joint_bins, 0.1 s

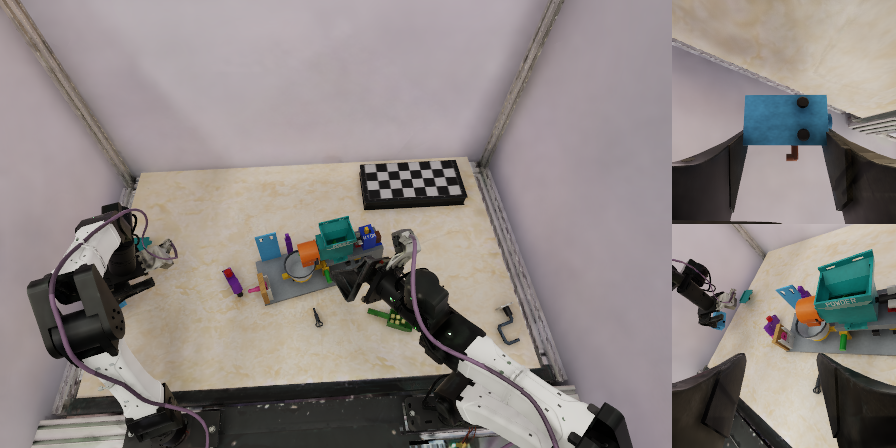R joints 38 45 30 7 2 36, 246 -93 251, 79 59 -15, 41 -70 -59, 74. L joints 16 108 81 -60 -19 73, 311 487 100, -7 33 -94, -85 -52 -12, 76. Camera -131 -43 983, 56 -3 -83, -6 -100 0

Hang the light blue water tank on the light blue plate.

125 143 128 148 119 132 210 127 125 130 124 135 119 98
